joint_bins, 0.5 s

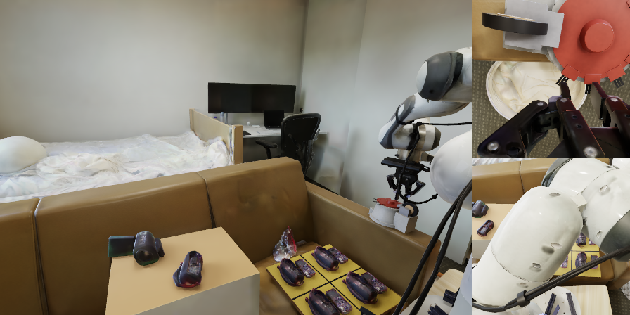R joints -58 51 -1 -81 0 128 34, 373 -604 340, -3 5 -100, 100 -2 -3, 25. Camera 1 467 776, 81 -52 -28, -54 -84 0

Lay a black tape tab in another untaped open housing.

129 129 127 128 129 129 128 74
